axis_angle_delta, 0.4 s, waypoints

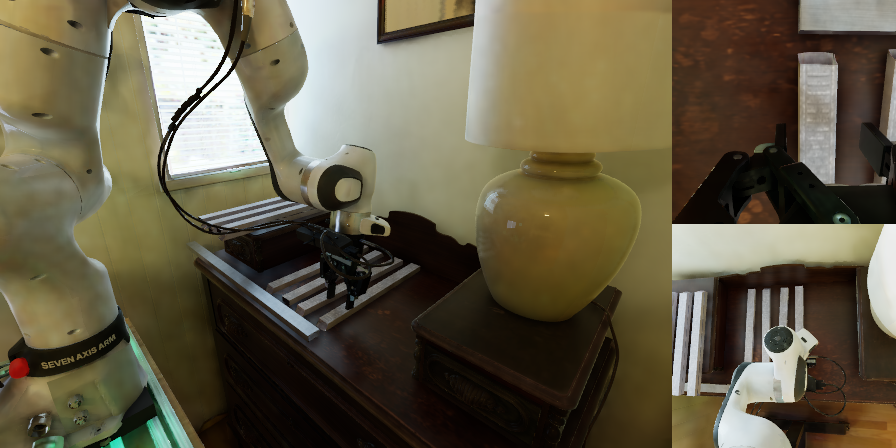R 454 -89 32, -17 0 -98, -3 100 0, 59. Camera 5 -563 463, 64 69 -35, 73 -68 -1

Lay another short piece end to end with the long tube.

position: 0.0 -0.1 -2.9; rotation: -0.87 -0.25 -0.43 0.2; gripper: 5.8
